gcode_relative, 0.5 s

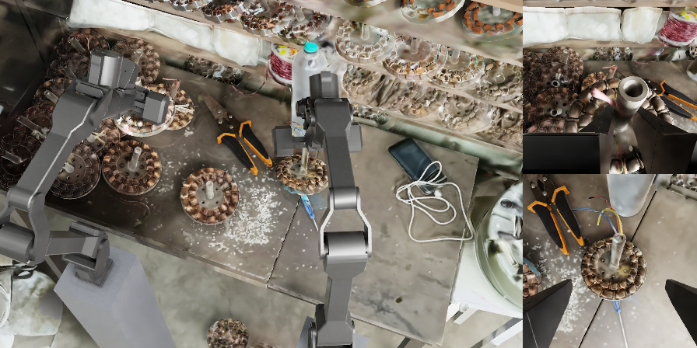R 376 -103 178, 29 20 -93, 44 -90 -6, 86. L 318 273 268, 74 0 -67, -1 -100 -1, 13. Camera -371 -259 1313, 49 18 -86, 35 -94 0

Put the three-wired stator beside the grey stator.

T1 G91 G1 X12.6 Y8.0 Z-35.5 A1.4 B0.7 C0.4 S58.3
T2 G91 G1 X0.0 Y0.0 Z0.0 A0.0 B0.0 C0.0 S0.0
